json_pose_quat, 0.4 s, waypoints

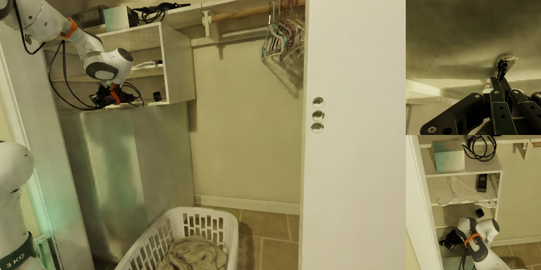R 408 463 826, -16 80 -57, -98 -20 0, 5. Camera 79 -605 859, 68 70 -22, 71 -70 -8
{"arm": {"position": [0.408, 0.463, 0.826], "rotation": [0.294, -0.688, 0.558, 0.358], "gripper": 0.005}}

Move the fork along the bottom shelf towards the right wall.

{"arm": {"position": [0.411, 0.439, 0.854], "rotation": [0.292, -0.689, 0.559, 0.357], "gripper": 0.000}}
